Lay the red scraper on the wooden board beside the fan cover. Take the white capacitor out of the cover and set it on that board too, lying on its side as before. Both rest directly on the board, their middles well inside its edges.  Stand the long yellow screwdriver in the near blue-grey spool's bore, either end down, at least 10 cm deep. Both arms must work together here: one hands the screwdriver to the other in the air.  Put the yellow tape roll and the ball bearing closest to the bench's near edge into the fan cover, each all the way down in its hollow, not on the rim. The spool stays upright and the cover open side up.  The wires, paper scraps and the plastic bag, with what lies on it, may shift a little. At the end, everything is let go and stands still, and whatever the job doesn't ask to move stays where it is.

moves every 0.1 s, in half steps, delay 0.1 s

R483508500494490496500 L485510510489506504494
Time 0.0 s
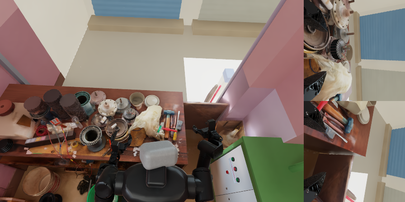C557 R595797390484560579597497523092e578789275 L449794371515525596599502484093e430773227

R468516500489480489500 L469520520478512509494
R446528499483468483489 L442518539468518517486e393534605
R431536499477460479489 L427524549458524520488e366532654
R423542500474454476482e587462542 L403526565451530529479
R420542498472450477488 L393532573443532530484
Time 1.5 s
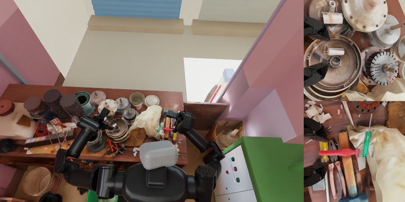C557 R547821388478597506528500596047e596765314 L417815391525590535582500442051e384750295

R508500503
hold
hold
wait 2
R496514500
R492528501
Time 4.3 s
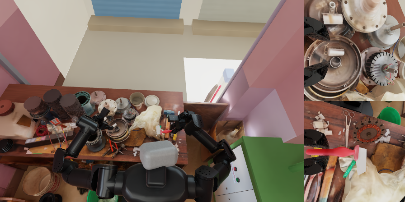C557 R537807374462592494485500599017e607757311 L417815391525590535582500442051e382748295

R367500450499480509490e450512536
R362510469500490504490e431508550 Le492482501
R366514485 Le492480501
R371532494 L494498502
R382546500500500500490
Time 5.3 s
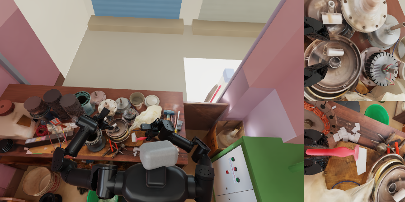C557 R488831369458591494483499598017e576769319 L418817392525590536582500442051e383747297

R455538505497506499490 L521556522500498500495
R449516507500504500490 L520550518
R455512506500506500490 L516540515
R472508506 L509524512500500500460
R485508501e494490511 L508516505499500498460
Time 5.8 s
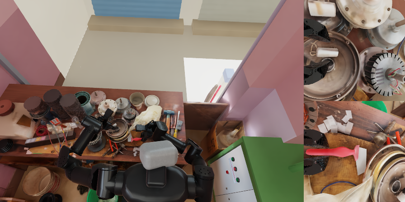C557 R478837370458591495487500599017e567771319 L421828396524590536582500443038e386751300

R496506501500500500514e505488513 L505506502500500500462
R503500503501500497511 L503502501500500500477
R506500504499500498510 L502502499500500500477
L502502499500500500477
hold
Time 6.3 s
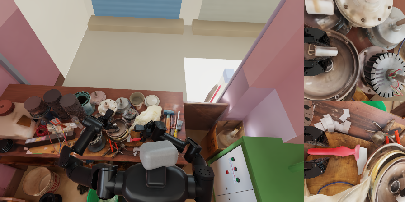C557 R478838370458591494487500599027e567769321 L421828397525590536582500443023e387752300

hold
hold
R510478503 L504480499504496494490
R519458504 L506456498509490490490
R533420509 L511414500518482485490
R546396508 L518388497522476479490
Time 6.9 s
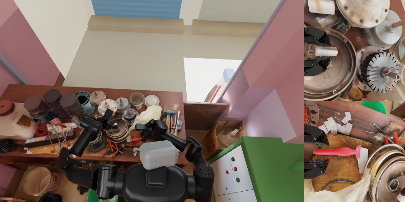C557 R482831370459591493487502599027e571766323 L424821396528586543586497449023e387755296

R564384505505492496500 L558406478520474479490
R578386498506484489500 L595436457517476483490
R603408490511468479500 L630464442511482485490e568596459
R621428486513456472500 L630476444510482488490e566576464
R637464488516444468507 L631508450500478494490
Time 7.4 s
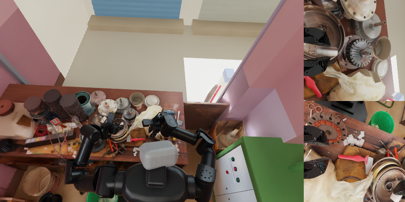C557 R501808368469595491471500596027e586754328 L443806388527576558594492466023e396769287

R640486496520436469507 L638534453492476497490
R642516495523436470508e597432469 L633562473484476502490e585552527
R635530495526436473505e593438458 L632580481476478505490e589540543
R630548493529436476500 L583600509472486515490
R624560493530436478500 L556606528470496518490
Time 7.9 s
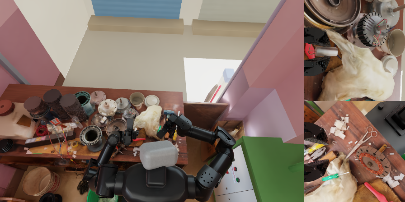C557 R538809368499600506419496558036e610738322 L474823381510585551599494490023e417783291

R589580498524446480506 L515584533482498513490
R554590512521454483506 L507562519491502505490
R521580511513468489508 L498536507e495494508
R511566506508480493505 L499520503
R498534505504490499500 L497506503501500502514
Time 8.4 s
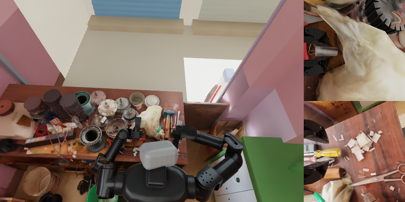C557 R551826370506597524404499526043e618737314 L476837385505590543600499490023e424783299

R499516496 L497500503501498502514
L497496503500498500512
L499496503500500500506
L497498503
L497498503
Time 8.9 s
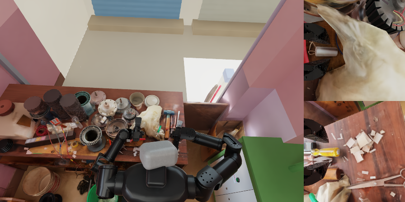C557 R551829371506597525403500524045e617738314 L476837385504590543600500491036e424783299

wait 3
L499480492505500496500
L499458481510500494500
L496424463517500489500
L496400450520500486500
L469388448522496485500
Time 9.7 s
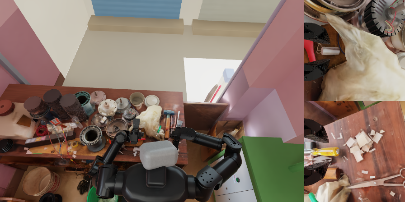C557 R550829370506597525403500524045e617738314 L475823379510585552599494490036e417782291

L445388451520494486500
L399416466510488492500e404452438
L371442481501482497500e395434450
L353454490498480501500
L358454488497482499500
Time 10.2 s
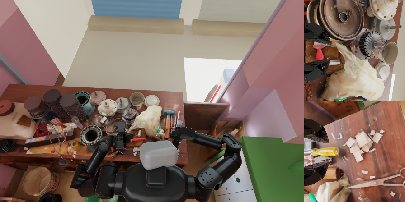C557 R550829370506597525403500524045e617738314 L456805372512580559599486498036e400774277

L355456489496482500500
L355458489495480498500e441428446
L350462489497474497500e456440442
L348468488497470497500
L349478485498466494500
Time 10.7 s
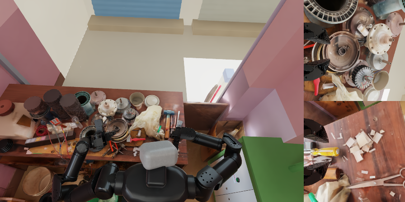C557 R550829370506597525403500524045e617738314 L418794368504582557597483518036e386760263

L349484485499462492500
L352490482500458489500e502486456
L352494482500454489500e498484462
L353496479498452490506
L355498479500452489506
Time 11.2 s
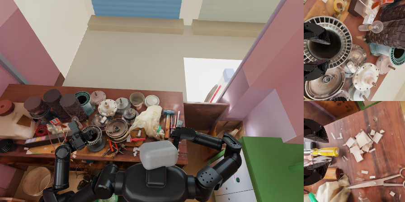C557 R550829370506597525403500524045e617738314 L381791365490582556583476551037e386756255

L353498479500452489507
L353498479500452489500e486474497
L362520482493450488508e476466509
L373546480484448485507
L423596483469452482515
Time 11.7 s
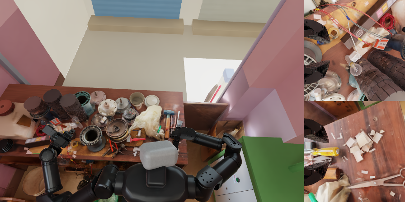C557 R550829370506597525403500524045e617738314 L346794360476586545550472582048e383751257

L469628491461456481512
L503640492457464482518
L510634492459470483513e471448586
L509604495470478488513e476446578
L495576487474484495508
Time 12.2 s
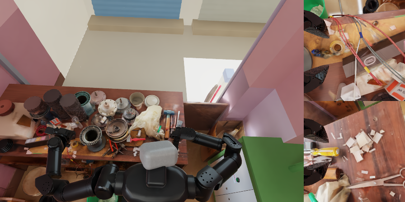C557 R550829370506597525403500524045e617738314 L343822360482598512520492598067e378745271

L499540492486492497500
L499514496494498500500
hold
hold
hold
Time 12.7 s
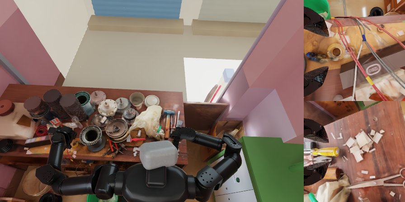C557 R550829370506597525403500524045e617738314 L343829358483598503515500599073e376741279

hold
L496514500
L493528503
L491544505
L491554505
L494552502
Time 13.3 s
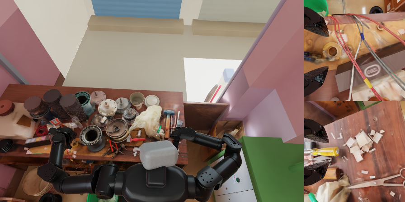C557 R550829370506597525403500524045e617738314 L341836359482598502515500599073e377743282

L497542503
L499526503500500500460
L503518501499500498460
L503510501502500499460
L500500500500500500460
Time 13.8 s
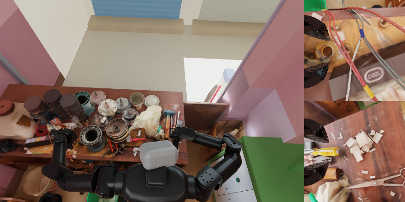C557 R550829370506597525403500524045e617738314 L340841360482598503514500599055e379747285

L500500500500500500460
L501498502500500500460
hold
hold
hold
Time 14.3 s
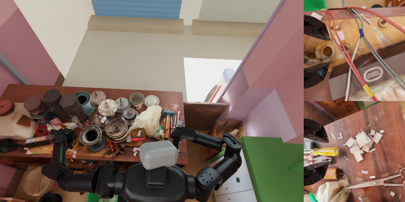C557 R550829370506597525403500524045e617738314 L340841360482598502514500599055e379746285

hold
L506480498
L510458498
L509414501506508498490
L511388500509512495490
L499364503521530488490
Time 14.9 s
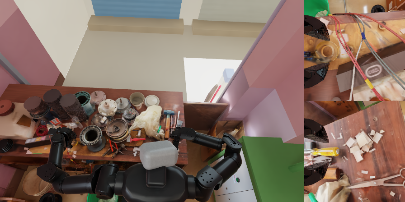C557 R550829370506597525403500524045e617738314 L342830359485599504516498599055e376741281

L497358503533544479490
L489350504540548476490
L490350508541548478490
L536382521537544496490
L579414534537540514490
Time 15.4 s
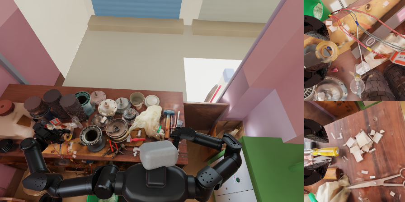C557 R550829370506597525403500524045e617738314 L344796360508594533551468580055e374734274

L625456542535536525490
L635476545530528533490
L648488546529526536490
L650490545529526536490e541568463
L651492543528526534490e539556472
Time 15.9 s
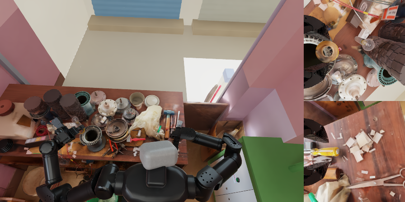C557 R550829370506597525403500524045e617738314 L376788372494582557580469552055e382753264

L650494539524526536490
L649514543514528531490
L649530548504530526490
L624566549480530516490
L607592549463530510490
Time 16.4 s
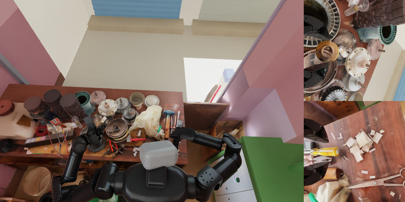C557 R550829370506597525403500524045e617738314 L410794383490576564595488530055e387760271

L571612550449526507490
L562622549441524503490e531478681
L547618550443520503490e567504674
L550610552449518500490e589512665
L537582541470512501490
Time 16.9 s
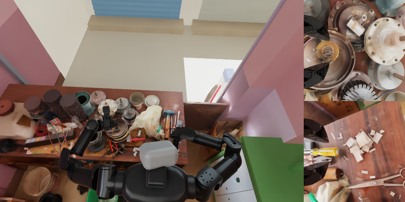C557 R550829370506597525403500524045e617738314 L424821393496596528599499515055e389754302

L517552528489504500490
L502530510
L503520503
L503508501500502500514
L502502499500502500509
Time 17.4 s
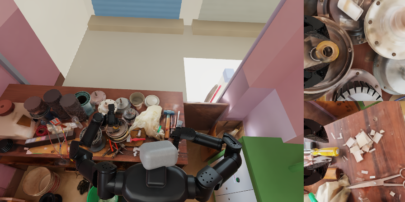C557 R550829370506597525403500524045e617738314 L425829397496597524599500513055e397756313

L504498500500500500508
hold
L504500500
L504500500
L504500500
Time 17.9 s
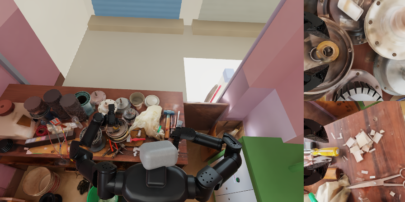C557 R550829370506597525403500524045e617738314 L425829397496597524599501513063e397756313

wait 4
L500480496
L500460489
L491424482508494499500
L486400475515488499500
L467396470531472497500e412442405
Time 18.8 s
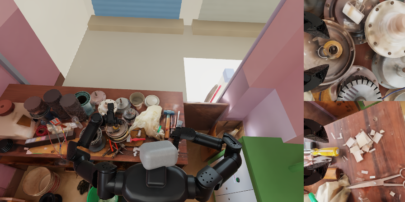C557 R550829370506597525403500524045e617738314 L426815394497596528598498517063e391751306

L456400468545458494500e399412370
L432408451547458499500
L431414443547460499500
L408428434536474503495e500538337
L381432419530480501495e529586318
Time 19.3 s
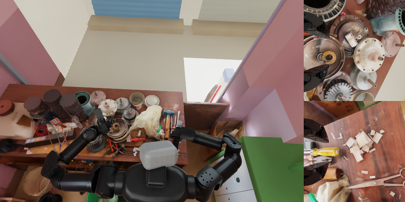C557 R550829370506597525403500524045e617738314 L417797387491583555590483541063e376738280

L331444406517488506490e532566321
L297458396505496513492e529532341
L289472392496504517489e521502376
L305480399491508514492e513486416
L337488421492508512490
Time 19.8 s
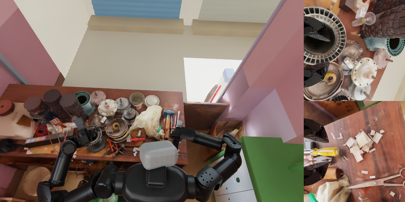C557 R550829370506597525403500524045e617738314 L387790369489580559592486536051e380746256

L365496434493510509493
L369508432492508507493
L372514435493506505495e498480479
L377524442494504502500e497464469
L379536437493504505500
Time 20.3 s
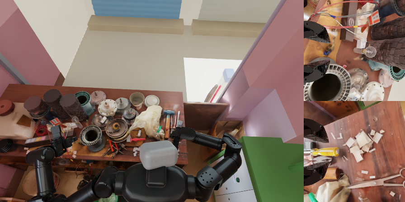C557 R550829370506597525403500524045e617738314 L351793351489583554596494527040e381742248

L384544437493504505500
L385550435493504503500
L382554434492502501500
L382556434492502501500
L384560437493502503500
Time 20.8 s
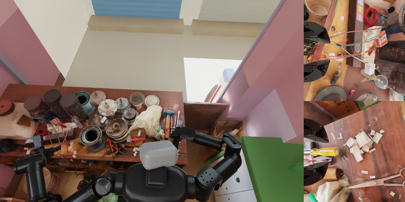C557 R550829370506597525403500524045e617738314 L322804338490585552597497523040e379733247

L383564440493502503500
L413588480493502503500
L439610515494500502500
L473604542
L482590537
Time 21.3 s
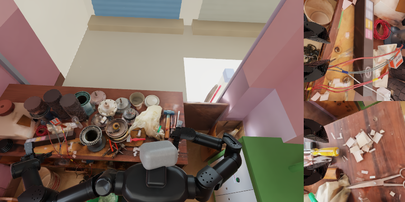C557 R550829370506597525403500524045e617738314 L304823335490586551598499521040e375733259

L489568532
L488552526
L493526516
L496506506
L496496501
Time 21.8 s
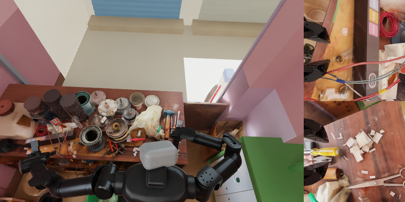C557 R550829370506597525403500524045e617738314 L302837342490586550598500521040e375739275

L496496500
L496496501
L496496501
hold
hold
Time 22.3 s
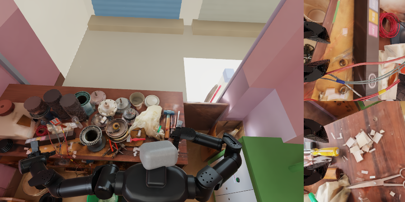C557 R550829370506597525403500524045e617738314 L301836342490586549598500521040e375739274

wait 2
L500488496499490503500
L502476489498480505500
L509454479495466510500
L512436474498452511500
L524422489503442501494
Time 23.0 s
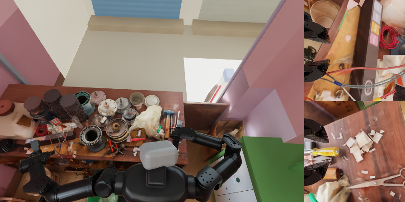C557 R550829370506597525403500524045e617738314 L301831338475587543591507541040e375735266

L533418509507436491494
L541432534513440478494
L542444544516444468500
L534462545512440470500
L530474544509438473500
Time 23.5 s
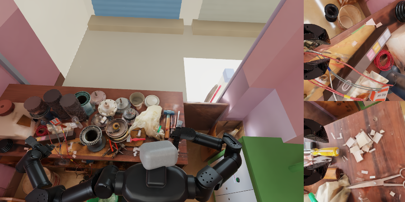C557 R550829370506597525403500524045e617738314 L310814342468590529551491586033e378743264

L526494546505434479500
L522508545498428484500
L520522546495432487500
L516530547495438491500
L505552535493456494500
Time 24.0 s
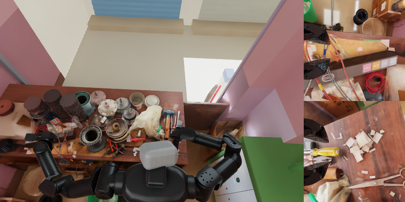C557 R550829370506597525403500524045e617738314 L313815351468594507489489599033e381752278

L495568526494474496500
L485572510497488497500
L482566505e502488538
L484558498
L485552495
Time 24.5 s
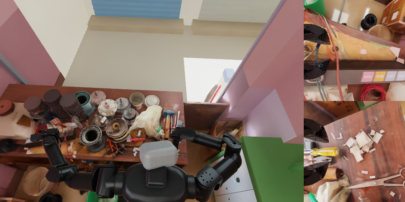C557 R550829370506597525403500524045e617738314 L310832355469595502478491597033e383752290

L495530498
L502510499
hold
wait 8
L497512499
L496526500
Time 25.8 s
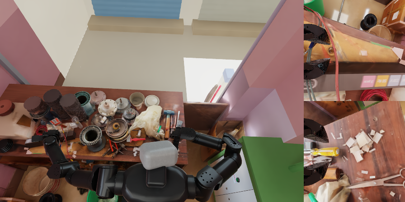C557 R550829370506597525403500524045e617738314 L309836355469595502478491597033e384751295

L495534498
L496532500
L497518499500498500467
L500508500500498500467
L497502499500500500475
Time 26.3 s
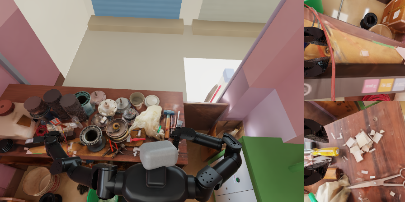C557 R550829370506597525403500524045e617738314 L308841355469595501478491597025e385749300

L499502498500500500475
L499502498500500500475
hold
hold
hold
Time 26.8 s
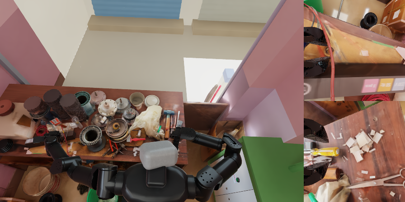C557 R550829370506597525403500524045e617738314 L308841355469595502478491597025e385750299

hold
L507480497
L514460497
L517428500
L520406501
L527384504
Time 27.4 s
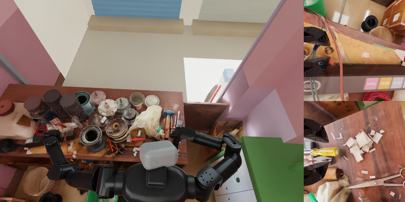C557 R550829370506597525403500524045e617738314 L313831354470595500478493597025e383753288

L534372504
L556378506509522507490
L580390508514544509490
L598420499515560511490e501500386
L601434502518568514490e504488387
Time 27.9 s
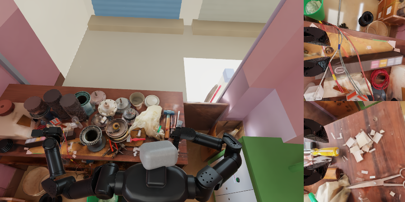C557 R550829370506597525403500524045e617738314 L330804355468593516504484599025e383754269

L606446496517572517490
L610448496518572514490
L618450506516566515490e516490430
L625452514517560517490e513488444
L633466524513546518490
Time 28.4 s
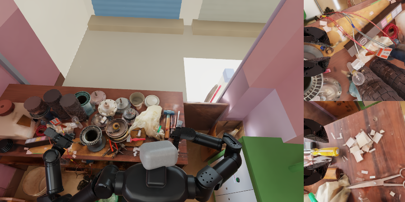C557 R550829370506597525403500524045e617738314 L359792357476584548562475574025e386754251

L633478533511532517490
L639488545510522515490
L640492551510516515490
L643496554510514515490e488502535
L645496554509516514490e474490555
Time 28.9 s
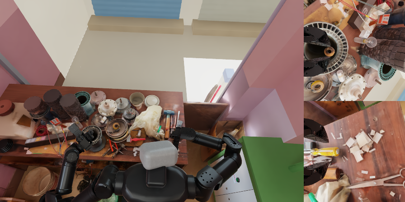C557 R550829370506597525403500524045e617738314 L390789368472575560577480561025e387756253

L645516547501524513490
L640534547492528512490
L611566539475536507490
L585592532463544504490e458416632
L551600526456542502490e476432623
